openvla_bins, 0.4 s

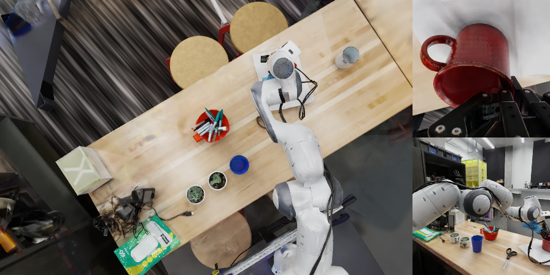R 299 -350 1405, 12 -34 93, -99 -2 12, 9. Camera 1439, 0 -9 -100

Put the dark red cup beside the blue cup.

121 151 81 128 129 139 0
